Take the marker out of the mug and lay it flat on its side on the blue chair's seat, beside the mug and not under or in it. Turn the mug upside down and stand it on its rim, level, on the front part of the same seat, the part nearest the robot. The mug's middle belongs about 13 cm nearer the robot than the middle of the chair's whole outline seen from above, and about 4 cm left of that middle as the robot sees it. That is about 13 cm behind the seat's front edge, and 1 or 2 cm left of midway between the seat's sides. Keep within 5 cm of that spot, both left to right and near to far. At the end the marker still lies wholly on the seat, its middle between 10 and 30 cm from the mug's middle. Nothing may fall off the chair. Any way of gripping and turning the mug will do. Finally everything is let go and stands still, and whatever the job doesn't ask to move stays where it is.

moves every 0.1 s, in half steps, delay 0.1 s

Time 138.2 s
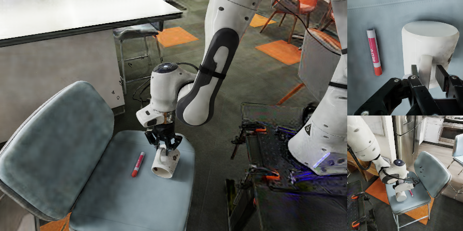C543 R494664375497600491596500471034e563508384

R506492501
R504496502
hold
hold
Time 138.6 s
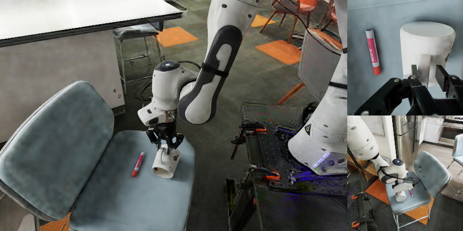C543 R495663375497600492596500471034e564506383

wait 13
R505502490
R513502483
R521502480500500500466
R527500479500500500466
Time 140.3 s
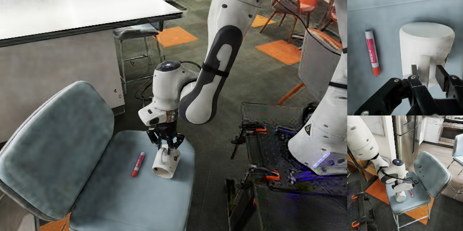C543 R496663375497600492596500471030e565506383

R522498482500500500470
R516494485502500499479
R506492480510502496481
R502488473517502494482
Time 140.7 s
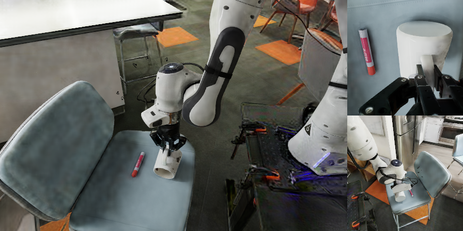C543 R498664373498600492596500472019e564506380

R495486458534502490482
R491484444545502486490
R488484436555502482490
R486488433557502481490
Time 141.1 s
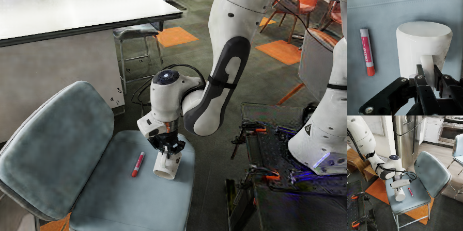C543 R497663369502600506596500472019e563505369

R484496437559502482490
R481504448560502483490
R478510457561502485490
R474514462564504486490
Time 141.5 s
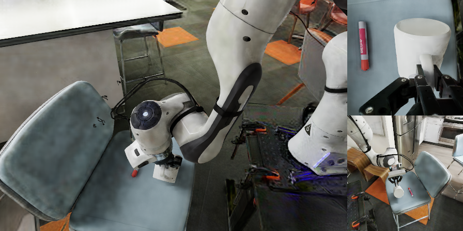C543 R496662357513593534596497473018e561510348

R470518464564504486490
R469522465565502487490
R466530465565502487490
R464534461565502490490
